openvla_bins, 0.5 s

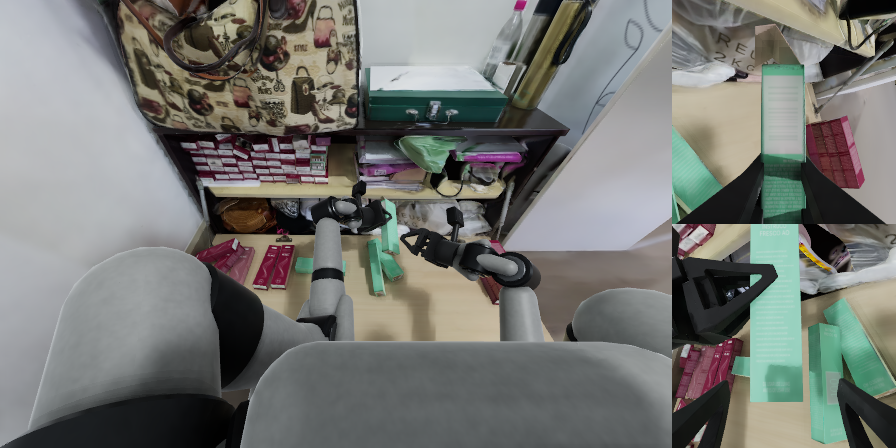R 207 50 634, -51 -17 84, 76 36 54, 69. L 157 -20 723, 76 0 65, 60 -36 -71, 18. Base. Camera 718, 0 -70 -72

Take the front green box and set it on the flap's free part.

130 138 134 125 136 129 198 133 128 143 136 135 111 34 128 128 128
